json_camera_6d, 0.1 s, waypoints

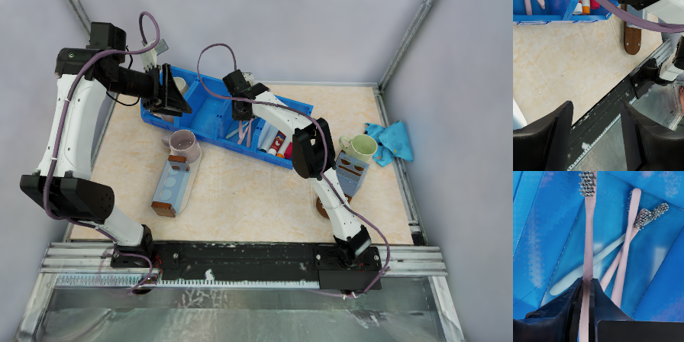R -58 -201 1022, -12 -15 98, 99 0 12, 9. L -188 -157 696, 73 2 68, 68 1 -73, 45. Camera 874, 2 -49 -87
{"right": {"position": [-0.058, -0.201, 1.022], "rotation": [0.017, -0.989, -0.145, 0.992, -0.001, 0.123], "gripper": 0.009}, "left": {"position": [-0.188, -0.157, 0.696], "rotation": [0.025, -1.000, 0.009, 0.684, 0.010, -0.729], "gripper": 0.045}}

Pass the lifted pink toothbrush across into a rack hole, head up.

{"right": {"position": [-0.077, -0.237, 0.938], "rotation": [0.021, -0.903, -0.428, 0.968, -0.089, 0.234], "gripper": 0.000}, "left": {"position": [-0.188, -0.157, 0.696], "rotation": [0.032, -0.999, 0.006, 0.685, 0.017, -0.728], "gripper": 0.045}}
